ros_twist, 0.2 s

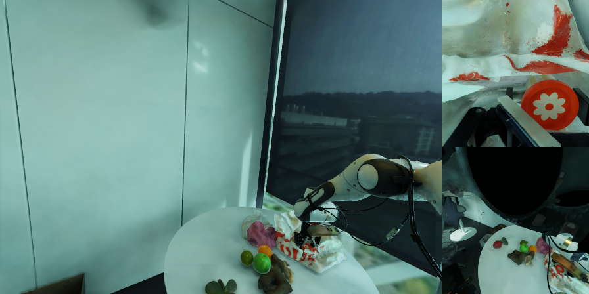R 658 -207 37, 1 -1 -100, 17 99 0, 67. Camera 0 533 684, 94 -32 -14, -31 -95 7

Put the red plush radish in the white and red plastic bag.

twist: {linear: {x: -0.004, y: 0.002, z: 0.118}, angular: {x: 0.00, y: 0.00, z: 0.00}}
gripper: {position: 0.067}
